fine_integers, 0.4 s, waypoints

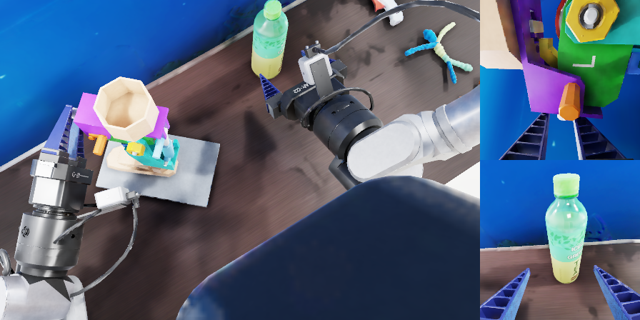R 447 -281 112, 94 0 -33, 0 -100 0, 91. L 503 80 220, 72 -67 18, 10 -15 -98, 33. Camera 136 6 878, 25 -15 -96, -52 -85 0
44733,-28100,11231,25626,-52,18160,9084,50341,7957,22042,-7121,15551,-18874,3292

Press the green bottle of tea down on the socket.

45533,-29110,9049,25286,-89,18619,8962,50320,7845,21995,-7148,15559,-18875,3442
